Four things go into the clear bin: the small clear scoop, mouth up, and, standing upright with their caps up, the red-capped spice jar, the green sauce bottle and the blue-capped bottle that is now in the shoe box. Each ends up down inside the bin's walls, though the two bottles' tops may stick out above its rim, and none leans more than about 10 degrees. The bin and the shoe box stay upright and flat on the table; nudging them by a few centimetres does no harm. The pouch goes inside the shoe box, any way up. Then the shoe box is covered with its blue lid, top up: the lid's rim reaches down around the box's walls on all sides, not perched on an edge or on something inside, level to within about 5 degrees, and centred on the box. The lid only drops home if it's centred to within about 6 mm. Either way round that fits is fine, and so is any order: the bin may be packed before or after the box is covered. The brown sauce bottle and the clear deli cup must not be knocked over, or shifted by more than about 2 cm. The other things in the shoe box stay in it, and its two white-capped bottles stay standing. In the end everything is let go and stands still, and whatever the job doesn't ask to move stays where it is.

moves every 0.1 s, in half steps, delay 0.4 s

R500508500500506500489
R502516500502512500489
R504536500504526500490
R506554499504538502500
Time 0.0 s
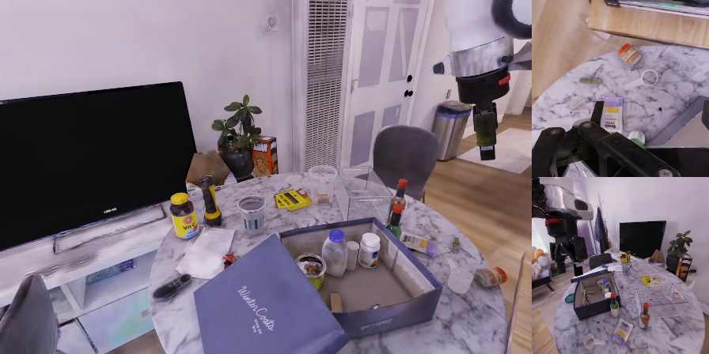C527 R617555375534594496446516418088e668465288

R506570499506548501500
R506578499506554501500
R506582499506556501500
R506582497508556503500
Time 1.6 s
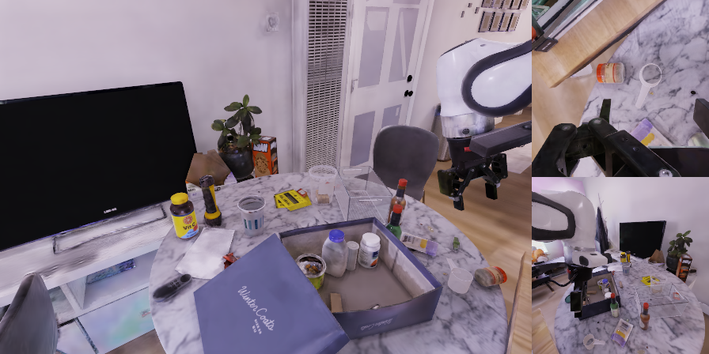C527 R621589374524595480403522488077e655461300

R509596493506552501500
R509596493504546500500
R509582493504538500500
R508572495502528500500
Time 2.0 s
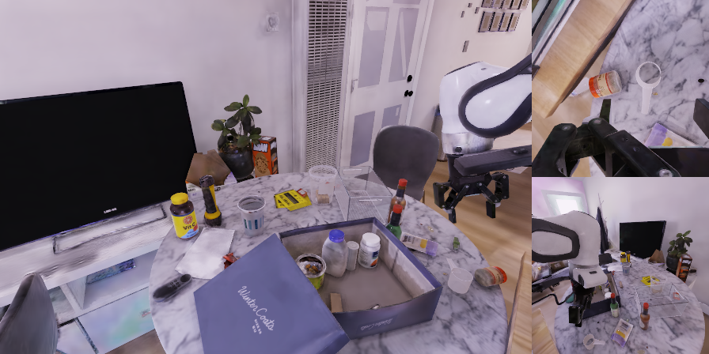C527 R621601374518596478404522515077e651461307

R506562495502520500500
R506552495502516502500
R506544495502512502500
R506536495502510502500
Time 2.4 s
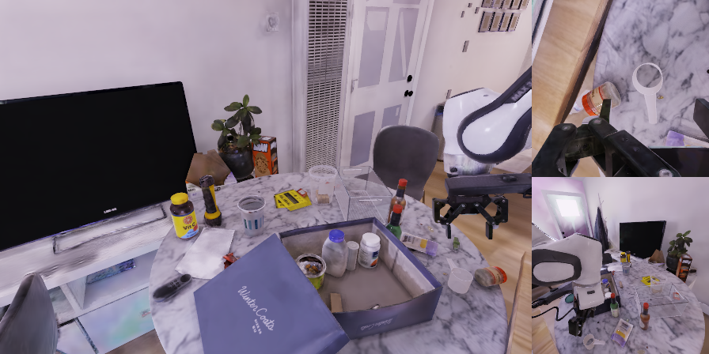C527 R622614373514596477409521534076e646461317

R506528497502510500500
R504524498502508500500
R504522498502508500500
R504522498502506502500
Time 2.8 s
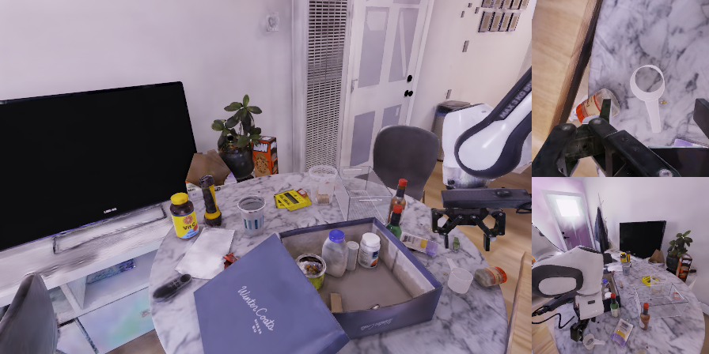C527 R623621373512596476410521539076e643463324

R504522498502506502500
R504518498
R504512496
R504506498
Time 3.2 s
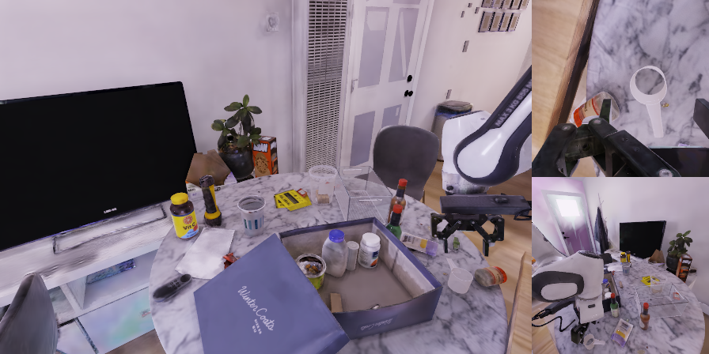C527 R623624372512596476411521540076e641464328

R504504498
hold
hold
R504502498
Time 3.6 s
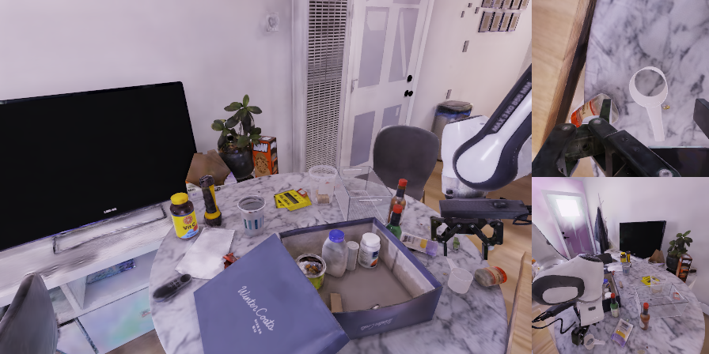C527 R623627372512596476411521541076e640464330

hold
hold
hold
hold
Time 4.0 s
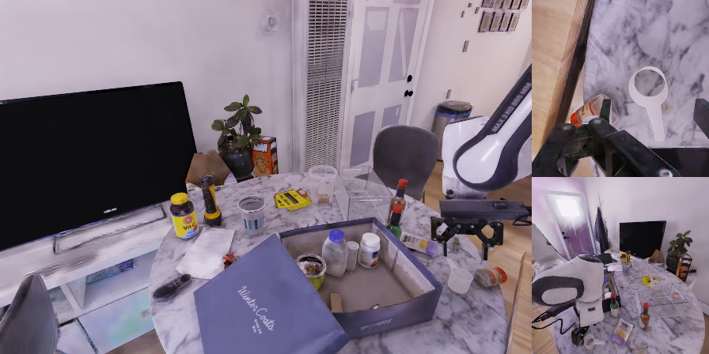C527 R623627372512597477412521542076e640464330

hold
hold
R498500498500506500500
R498504498500512500500
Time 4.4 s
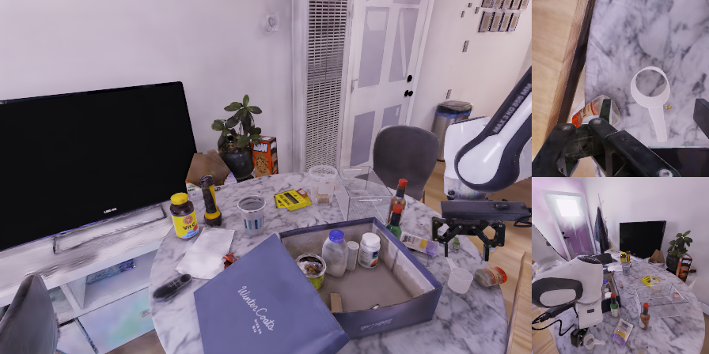C527 R624627372511597477412520543076e640464331

R497512494500528500500
R497520492500540498500
R497536490498540498500
R499546490498536498500
R499556492498524498500
R499556492498514498500
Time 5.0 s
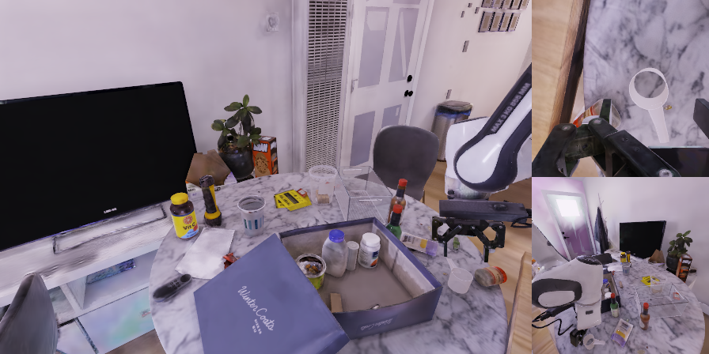C527 R623628372509597476416520551076e640465331

R499552492498506498500
R496540496
R494534501
R494528505
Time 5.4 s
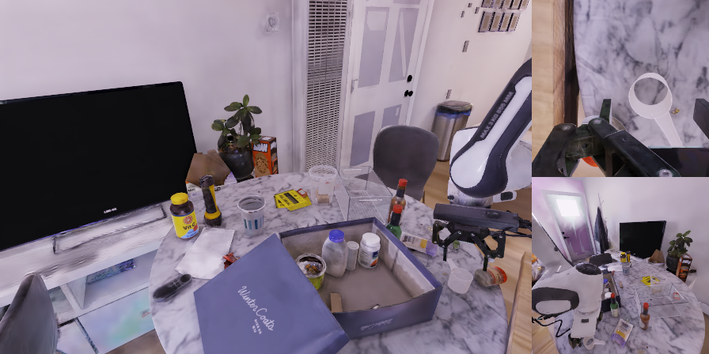C527 R623633370504597475426520564076e637467336

R495526507
R494526505
R494526505
R494528505
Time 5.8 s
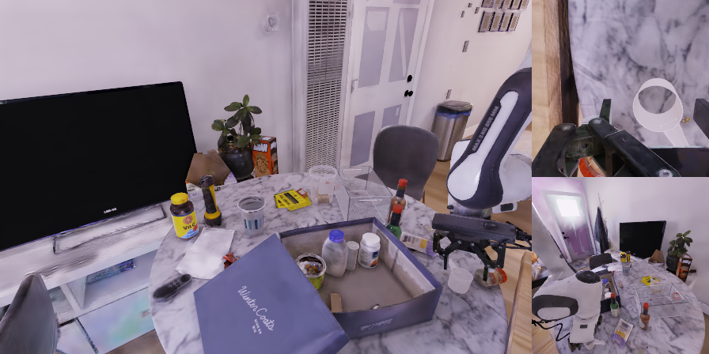C527 R624638368505597475428521567076e634470342

R494524505498494502500
R494518505498494502500
R495512507498494502500
R495508507498494502500
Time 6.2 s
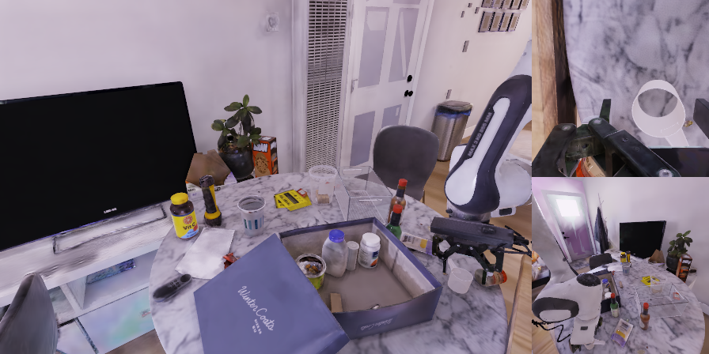C527 R624641368505597475429521567076e633471345

R495506507
R495506507498494502460
R494506505498496502460
R496504502498498500460
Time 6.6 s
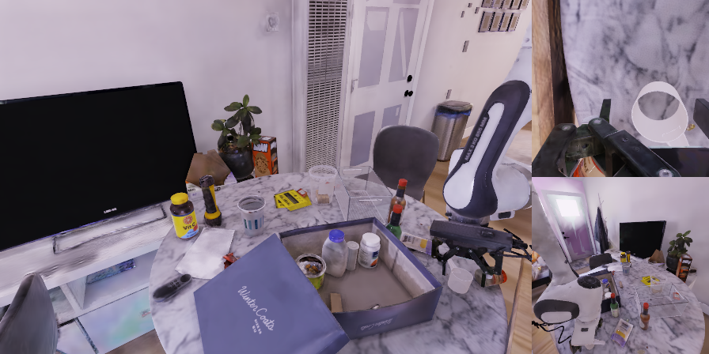C527 R624643368505597475429521567076e632473347

R498504500498500500460
R500502498498500500460
R500500498498500500460
R500498498498500500460
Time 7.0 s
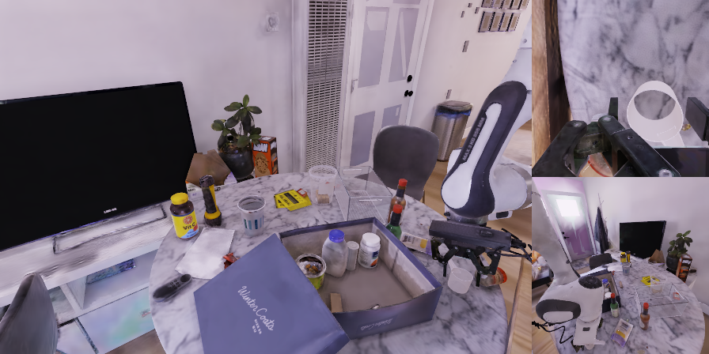C527 R623643369504597475427520566060e632473348

R500498496498500500460
R500498496498500500460
hold
hold
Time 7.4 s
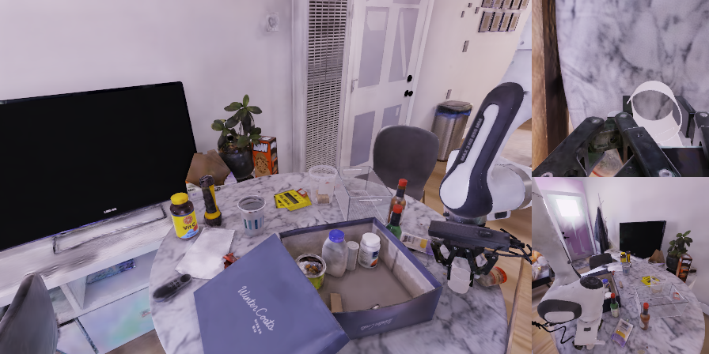C527 R623644369504597475427520565043e632474349

hold
hold
hold
hold
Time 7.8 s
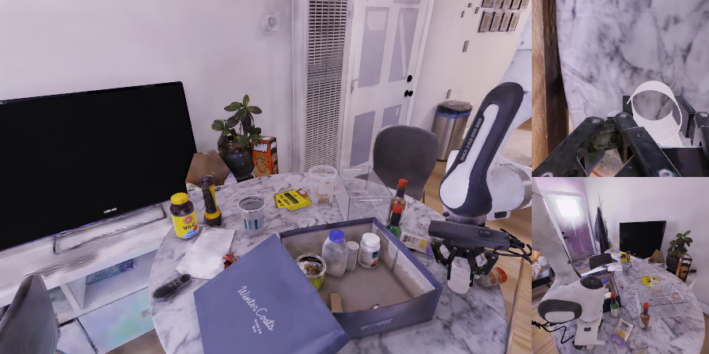C527 R623644369504597474427521565043e632474349

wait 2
R502486500
R502472500
R502434500
R502398504
R503362506
R502336502508502497490
R499326506510506497490
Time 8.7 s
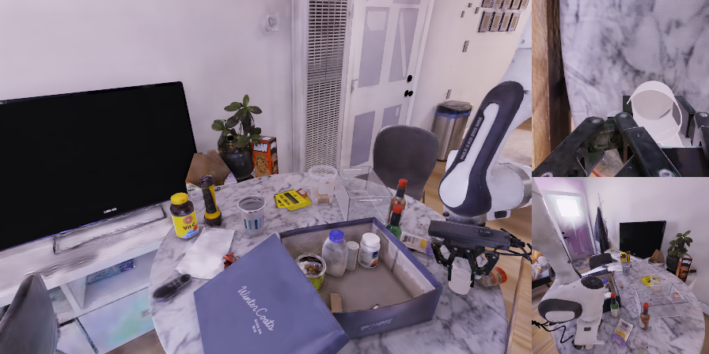C527 R623643368504596472427522565043e633473347

R495326513512510499490
R486344540512522499490
R479362567512530499490
R477402585512534497490
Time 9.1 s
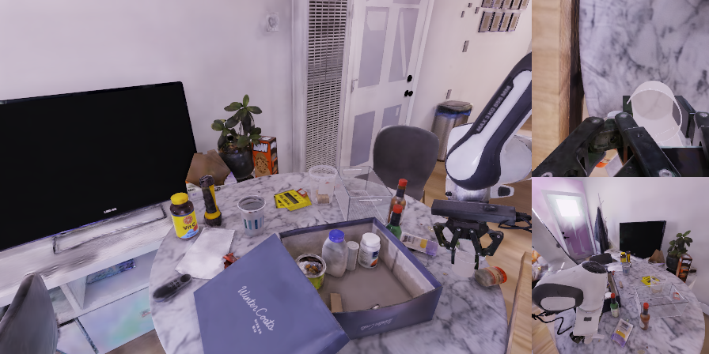C527 R623630370504595470426523563042e639466335

R476436595510536495490
R476462597508538495490
R484484572504528496490
R480492575502530496490
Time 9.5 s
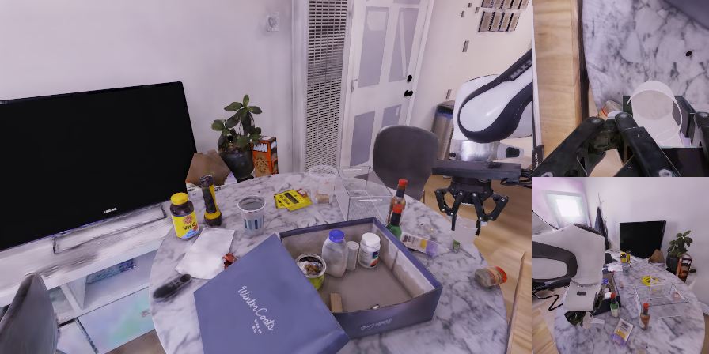C527 R619604376500597474431519570042e649461311

R475496581502532498490
R468492594502536498490
R476496577502530498490
R475496581502530498490
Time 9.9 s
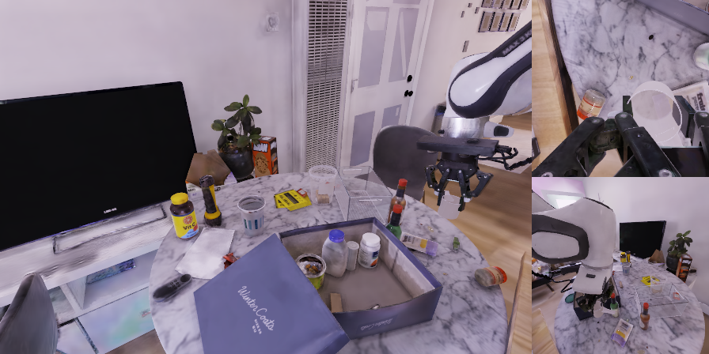C527 R616597388497598479442516580042e649461311

R473496585502534498490
R468492596504536498490
R476496579502530498490
R475496581502530498490
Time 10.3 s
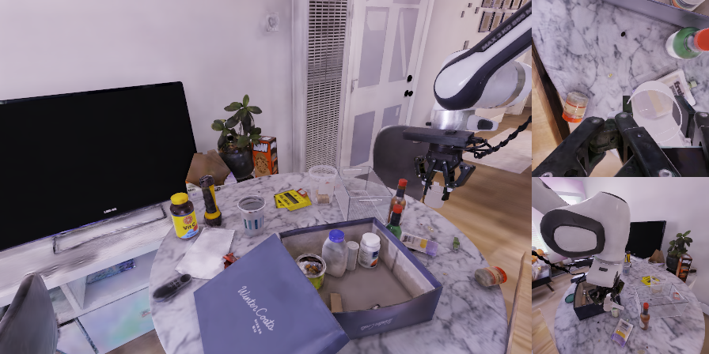C527 R612595398494598481452514587042e647461318

R473496585502534498490
R468494598504536498490
R476496579502530498490
R475498581502530498490
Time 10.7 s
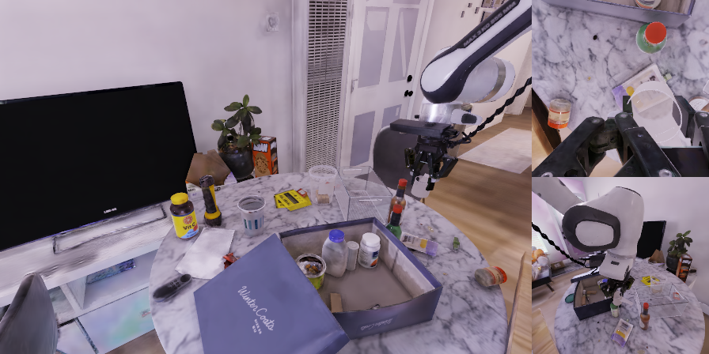C527 R608593409491598484463512592042e644463324

R473498585502534498490
R468494596502536498490
R476496579502530498490
R475498581502530498490
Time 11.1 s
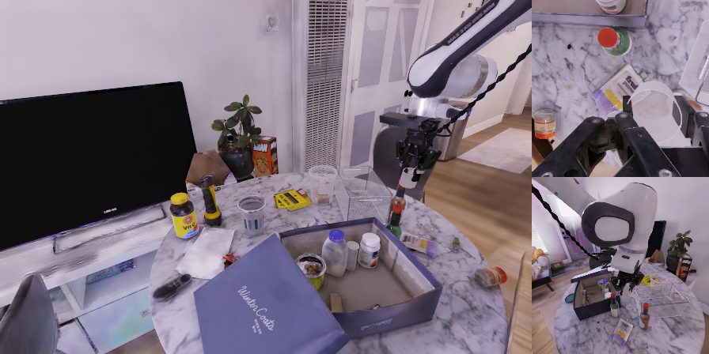C527 R604591419488598487476510596042e642464330

R473496587502534498490
R468494596504536498490
R472496577502530498490
R470498580502530498490
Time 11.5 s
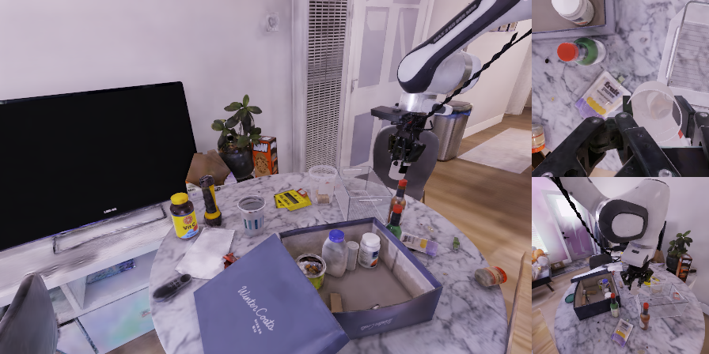C527 R600589430486599490488508599042e640466336

R469498586502532498490
R464496596504536498490
R470498578502530498490
R468500580502530498490
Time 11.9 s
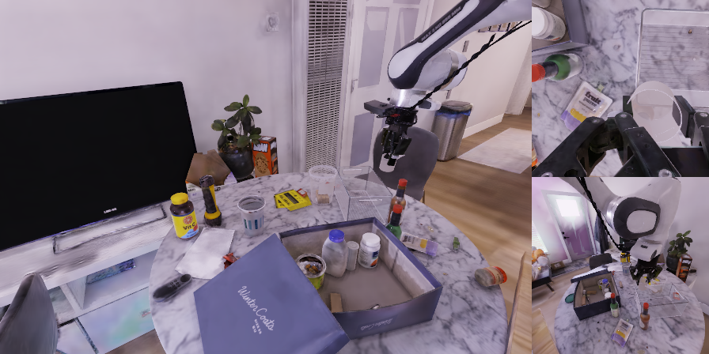C527 R596588441485599494501506600042e637469342

R465500586502532498490
R462496597504536498490
R468500578502530498490
R468514580502530498490
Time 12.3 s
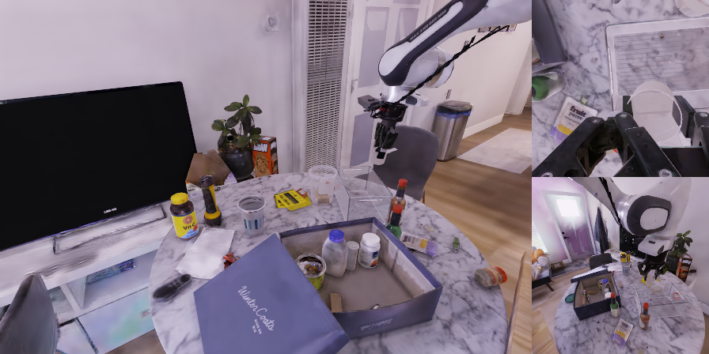C527 R593586452484599497514505599042e635473348

R467528584504532498490
R465534586504532498490
R468558580504530496490
R471574570504524496490
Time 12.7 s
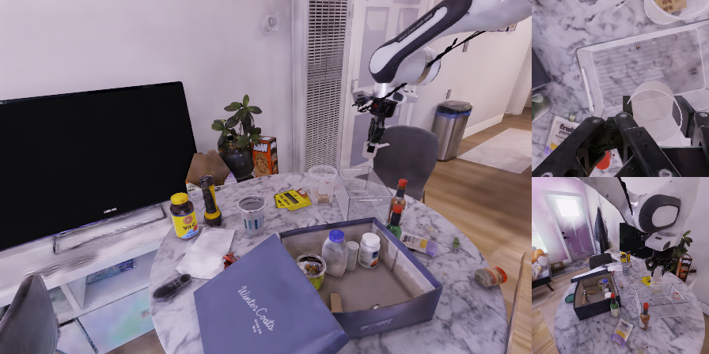C527 R589584463483599501526504596042e632477354

R476574555504520498490
R481572544506516497490
R486562534506512497490
R489552525506510497490
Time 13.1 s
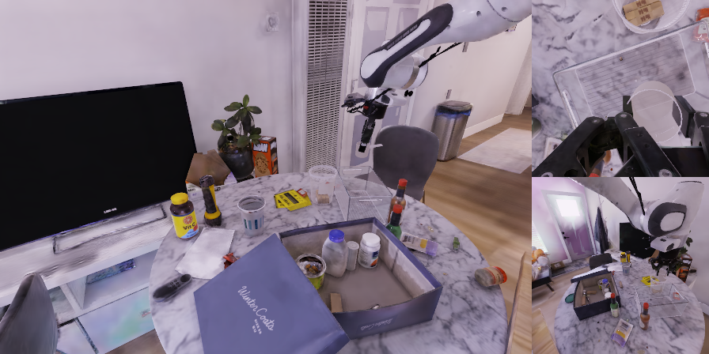C527 R586588472483599503537504593042e629483361

R488544521506510497490
R488536519508508497490
R490530519508508497490
R490526517506508497490
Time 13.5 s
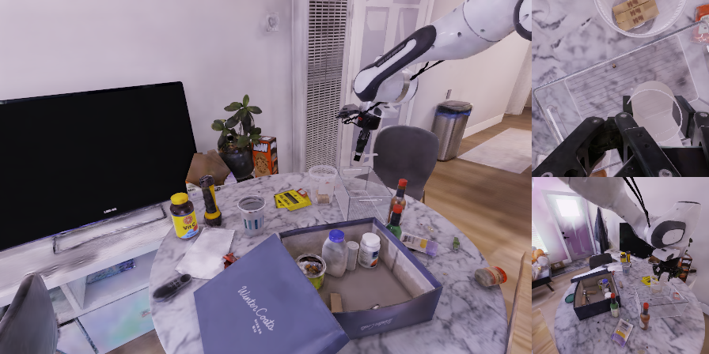C527 R584599475483599503541504591042e626490366

R490526515506508497490
R492526515506506497490
R492528515506506497490
R490524515506506497490
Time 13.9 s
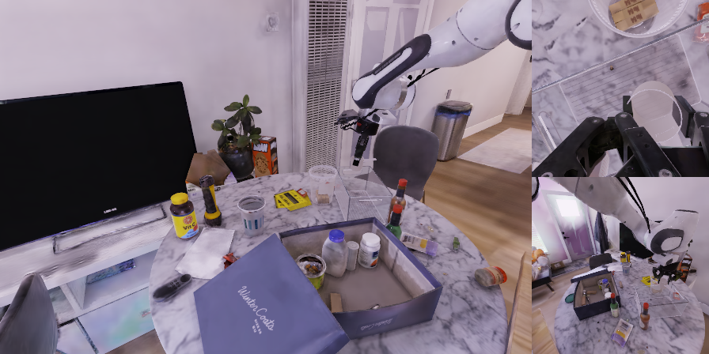C527 R584603476483599503542504591042e626492368

R490518515506506497490
R490512515506506497490
R490508515508506497490
R490508515508506497490
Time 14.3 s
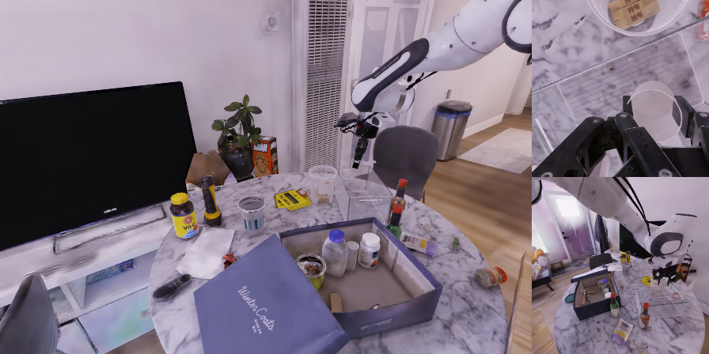C527 R584606476483599503542504591042e625493368

R489508513506506497490
R493508509504506498490
R497506506
R499502506
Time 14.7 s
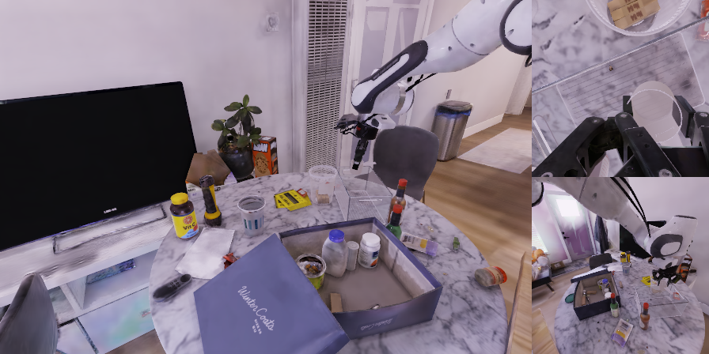C527 R584607476484599504542504590042e625494369

R502500504
R502498504
hold
hold
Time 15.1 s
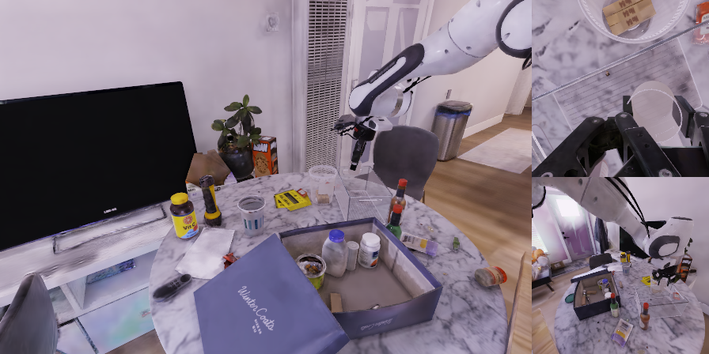C527 R583608477484599506544502590042e624494369

hold
hold
hold
hold
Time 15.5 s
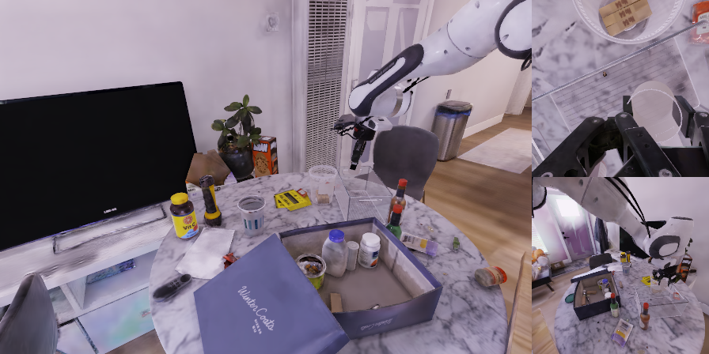C527 R583608478485599507545501589042e623495369

R497512494500494500490
R495524492500488500490
R495546490500486500490
R493564493500484500490
R496578496500486502490
R498582500500488502490
R498582504502492504490
R497580508502494504490
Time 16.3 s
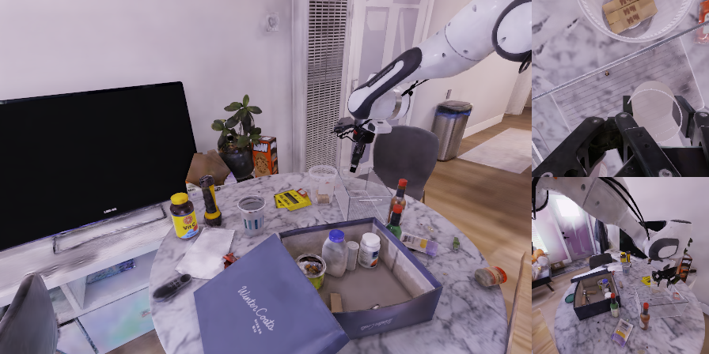C527 R583611477485599505543502590042e623496370

R497574508502494504490
R495566509502494504490
R495550509502494504490
R495540509503494506490
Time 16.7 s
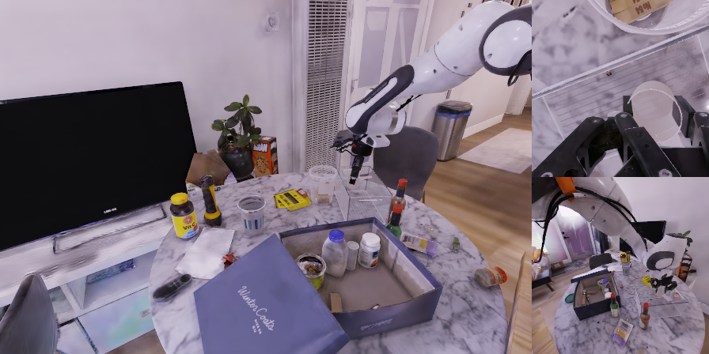C527 R583624476486599504541502591042e621502373

R495532509503494506490
R497526506503494506490
R497516506502494504490
R496514504500494504490
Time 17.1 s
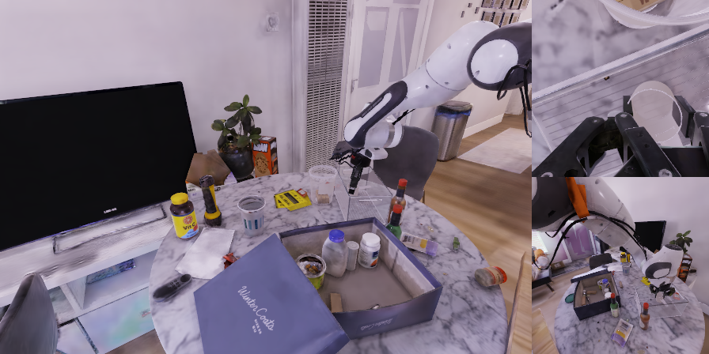C527 R583634476487599504541501591042e620508376

R494514505500494504490
R494516505500494504490
R496514502500494504490
R496514502502494504490
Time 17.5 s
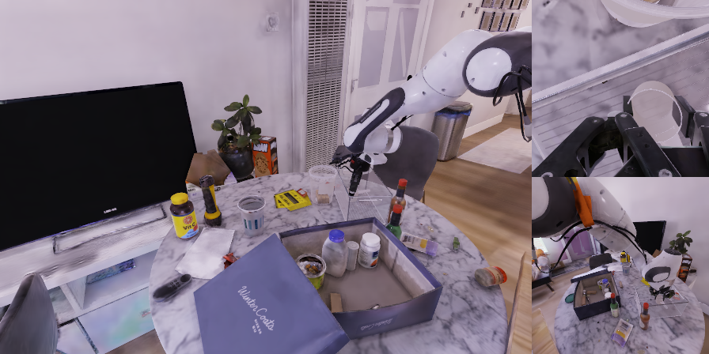C527 R583639476486599505541501591042e620511377

R496514502503494506490
R496510504503494506490
R496506502500494504490
R498502504500494504490
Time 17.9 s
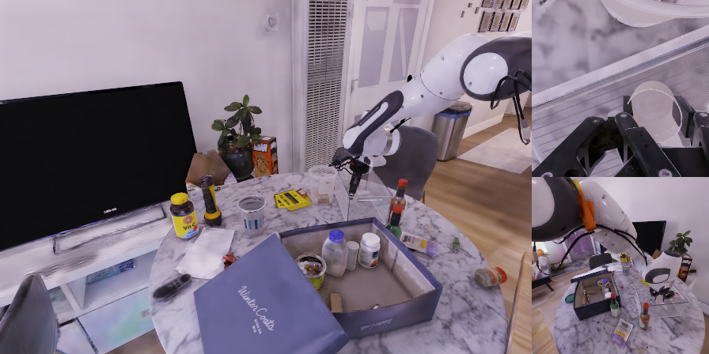C527 R583641476486599504541502591042e619512378

R496500502500494504490
R498498502500494504490
R498498500500494504490
R500498500500494504519
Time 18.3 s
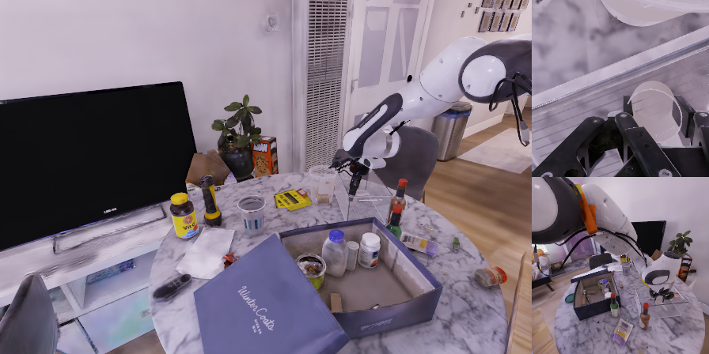C527 R583642476486599505541501591042e619513378

R500500500500496502519
R500500500500498502519
R498500498500500500513
hold
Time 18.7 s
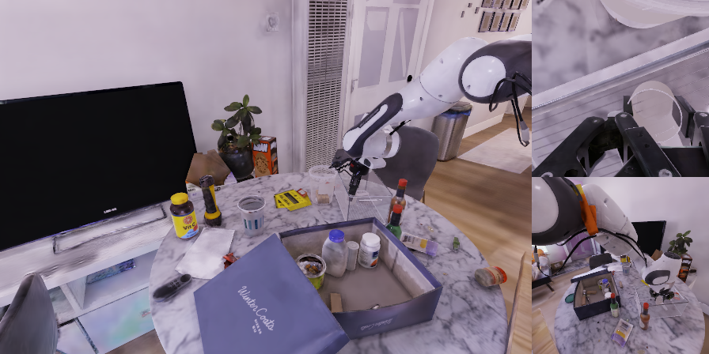C527 R582642477485599505539502592042e620513378

hold
hold
hold
hold
